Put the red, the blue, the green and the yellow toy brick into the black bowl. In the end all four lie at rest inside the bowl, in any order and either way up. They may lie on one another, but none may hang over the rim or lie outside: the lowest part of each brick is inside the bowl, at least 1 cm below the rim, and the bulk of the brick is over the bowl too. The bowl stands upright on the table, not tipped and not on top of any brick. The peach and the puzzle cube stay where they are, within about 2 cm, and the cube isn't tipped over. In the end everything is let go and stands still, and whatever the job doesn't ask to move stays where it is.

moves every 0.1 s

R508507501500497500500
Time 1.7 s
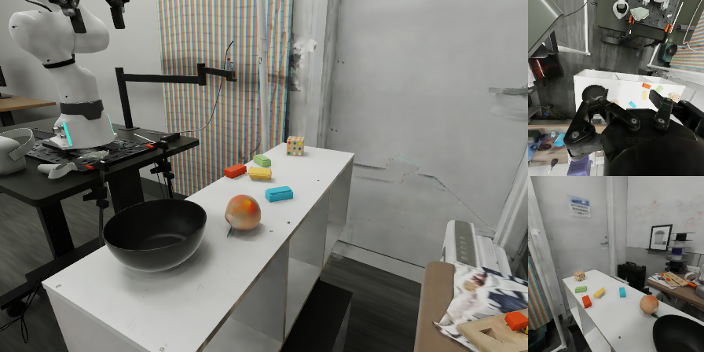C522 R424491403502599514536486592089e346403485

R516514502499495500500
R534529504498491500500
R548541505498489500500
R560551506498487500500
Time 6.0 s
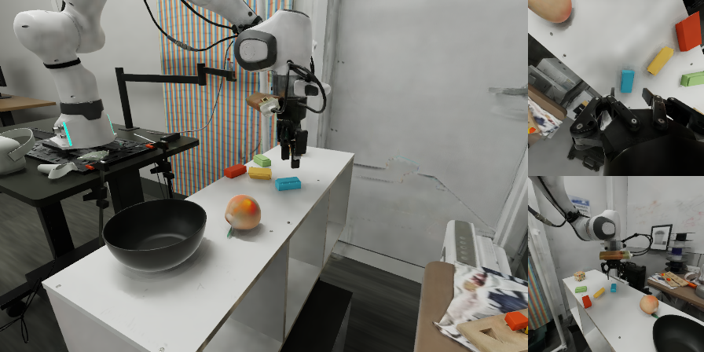C522 R518566431501600499469501595065e419442469

R498507503501505502500
R497506499501504501500
R498503499501504501500
R499500499500504501500
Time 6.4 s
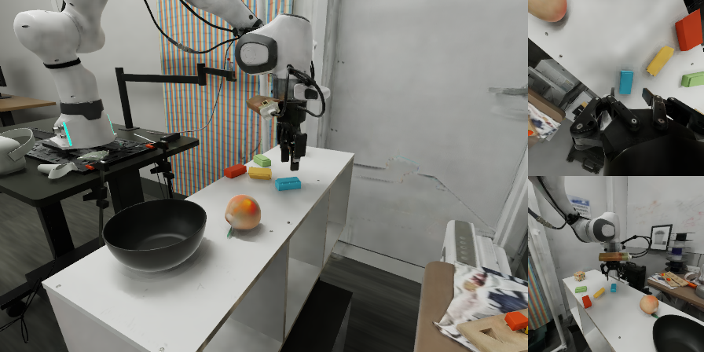C522 R517567432500600500470500595065e419443469

R499499499500504501500
R499499499500504501500
R498500499
R498500500
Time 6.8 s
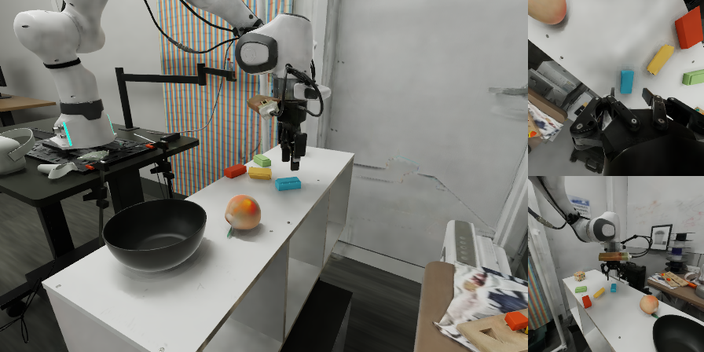C522 R517567431500600499473501596065e419443469

R498500500
R498500501
hold
hold
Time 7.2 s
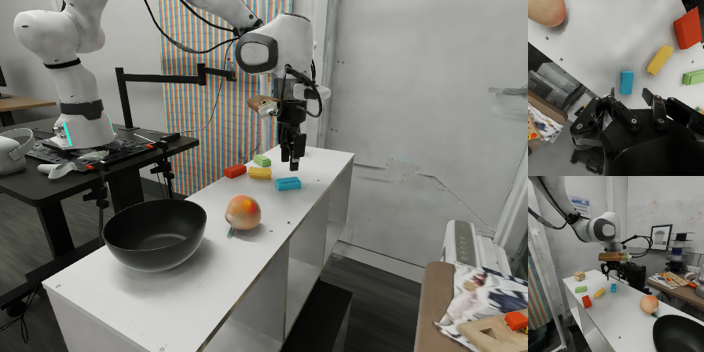C522 R517567431500600500474500596065e420444469

hold
hold
R500510501
R500519501
R500527500
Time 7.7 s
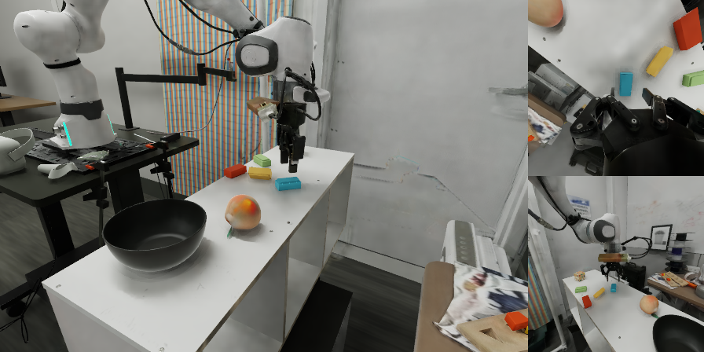C522 R516570432498600500473499596065e420445469

R502531499
R505529498
R506526498500501497500
R507518498500501497500
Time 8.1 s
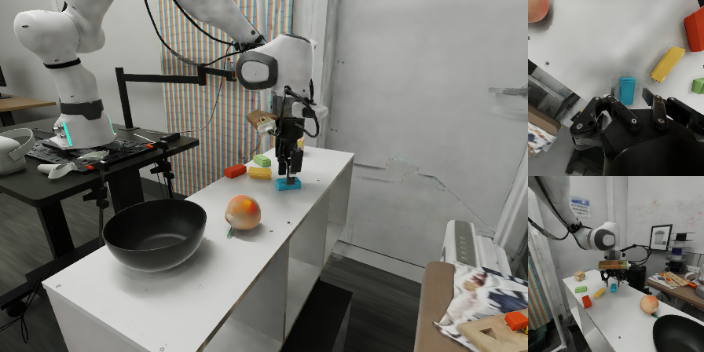C522 R515578432497600500473499596065e422449468

R507513498500501497500
R507507498500501497500
R506503498500500496500
R506502498500500496460
